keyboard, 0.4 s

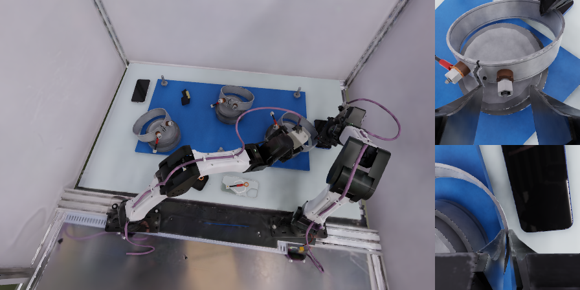R 416 880 498, -3 81 58, 88 30 -38, 5. L 253 822 444, 64 42 65, 60 26 -76, 58. Camera 937, -1 88 47, 100 1 0

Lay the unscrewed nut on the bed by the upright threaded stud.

R> x5 L> f1
